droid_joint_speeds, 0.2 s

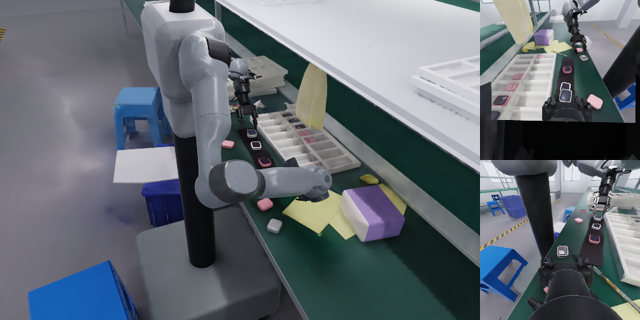R joints 97 -35 -159 97 10 22 -79, 176 -182 31, -27 76 -59, 94 33 0, 64. L joints 58 -31 2 -102 -8 6 59, 297 151 54, -3 -70 -71, -100 4 0, 44. Camera -251 -1084 878, 30 75 -59, 93 -37 0

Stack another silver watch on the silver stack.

[0.05, -0.21, -0.18, 0.01, -0.24, -0.06, 0.12, 0.29, -0.12, -0.34, 0.21, -0.09, 0.25, 0.28, -0.09, 0.72]
